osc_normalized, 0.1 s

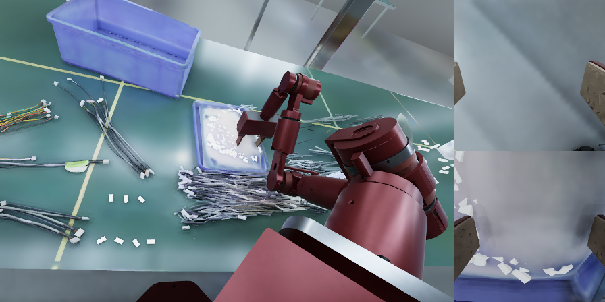R 373 -628 66, 0 0 -100, -63 -77 0, 74. L 518 407 -151, 52 0 -85, -1 -100 -1, 74. Base. Head -52 62. Camera 249 -56 654, 20 -61 -77, -72 -62 31

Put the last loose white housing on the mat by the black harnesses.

[-0.003, 0.003, -0.005, 0.001, 0.000, 0.007, -1.00, 0.000, 0.000, 0.000, 0.000, 0.000, 0.000, -1.00, 0.000, 0.000, 0.000, 0.000, 0.000]
